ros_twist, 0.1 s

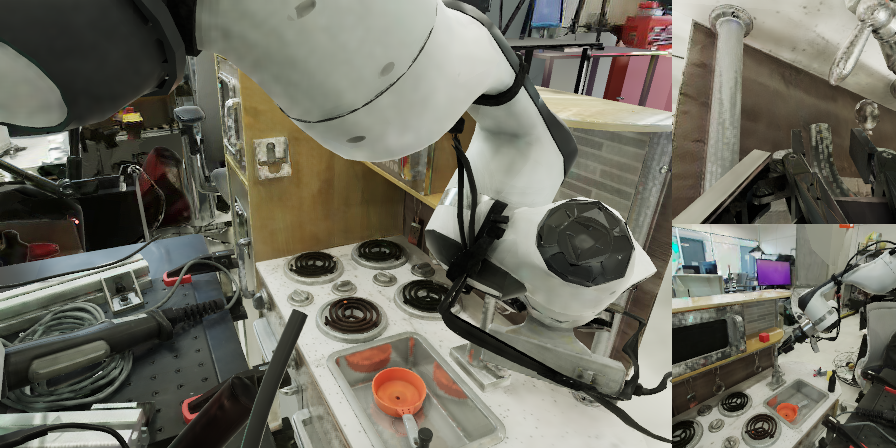R 762 -70 139, 53 52 -67, -68 73 3, 39. Camera 295 -485 534, 31 85 -42, 94 -34 0

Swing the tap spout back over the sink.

twist: {linear: {x: 0.012, y: 0.012, z: -0.015}, angular: {x: 0.00, y: 0.00, z: 0.00}}
gripper: {position: 0.038}
